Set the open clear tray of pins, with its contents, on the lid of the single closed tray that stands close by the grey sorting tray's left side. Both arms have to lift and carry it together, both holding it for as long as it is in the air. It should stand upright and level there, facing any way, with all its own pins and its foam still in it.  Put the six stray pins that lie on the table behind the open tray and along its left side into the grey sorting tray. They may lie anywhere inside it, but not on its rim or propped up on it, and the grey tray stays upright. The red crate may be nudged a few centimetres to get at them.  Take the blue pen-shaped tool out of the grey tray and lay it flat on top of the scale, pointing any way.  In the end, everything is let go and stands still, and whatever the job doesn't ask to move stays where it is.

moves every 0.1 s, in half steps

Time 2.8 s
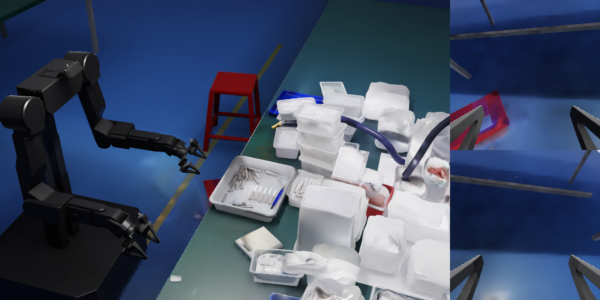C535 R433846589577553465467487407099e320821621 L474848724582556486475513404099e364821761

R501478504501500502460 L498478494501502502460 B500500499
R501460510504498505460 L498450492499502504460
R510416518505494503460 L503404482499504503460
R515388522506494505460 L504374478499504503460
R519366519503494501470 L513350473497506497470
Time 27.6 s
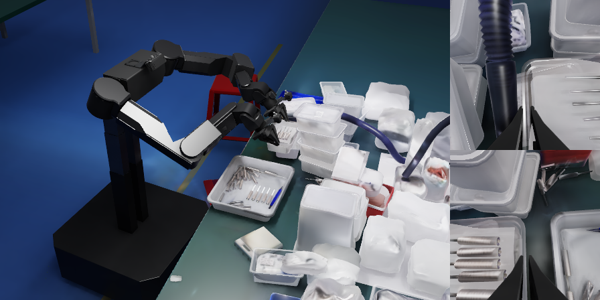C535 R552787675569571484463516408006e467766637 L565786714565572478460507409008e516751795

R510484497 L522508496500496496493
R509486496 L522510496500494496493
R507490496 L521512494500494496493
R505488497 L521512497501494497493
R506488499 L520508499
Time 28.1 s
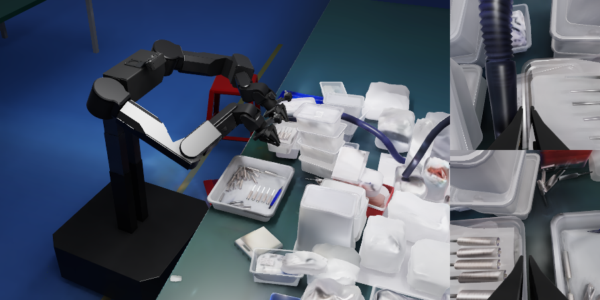C535 R553787675570570484463516408006e467766637 L565786714566571478461507408008e516751795

R506488499503502496514 L520508499501496497514
R504486500503502496506 L520508499501496497507
R502490504 L520508499501494497505
R500494504 L521506505501492497500
R500494504 L521506505501494497500
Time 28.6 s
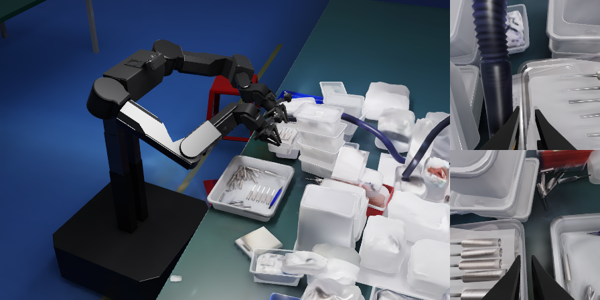C535 R554786675571569484463517409012e467766637 L565787713566571477460507409015e516752794

R502494504 L521506505502494499500
R502496504 L521506507502494499500
L521506507501494497500
L521506507501492497500
L521506507502492499500
L521506507502494499500
L521506507501494497500
L521506507501492497500
L521506507502494499500
L521506505502494499500
L521506507501492497500
L521506507501492497500
L521506507502494499500
L521506505502494499500
L521506507501492497500
R499482498 L519498506501494497500
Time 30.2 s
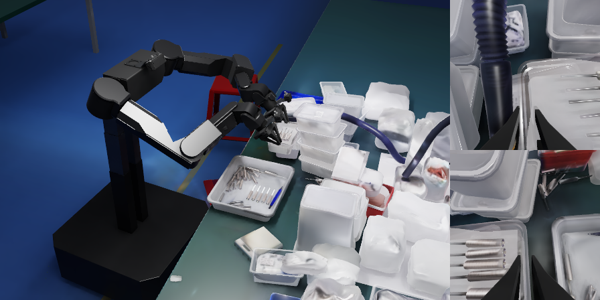C535 R554785675570569485463518409012e468765637 L565787713566571477460507409015e516752794

R497466495 L516494505502494499500
R493440495 L514486506502494499500
R485430496 L511478504501494497500
R475426495495492498500 L509472500500496496500
R467432483494490501500 L507466496
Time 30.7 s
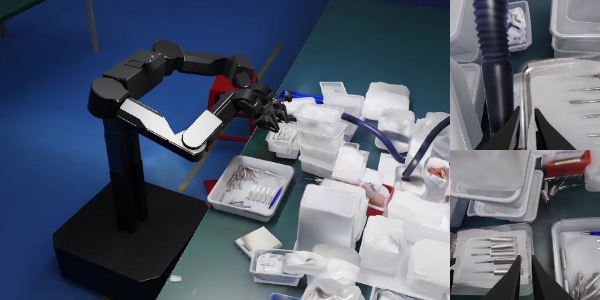C535 R550770676570571487465518408012e469755634 L565786714565573479461509408015e517750794

R471452474496494500500 L506466495497498495500
R472480456496482504500 L504460494496498493500
R464510442496470515500 L502456495496498493500
R462514410496474515509 L498448492496500493500
R462516410496474515509e432488404 L496442493496500493500
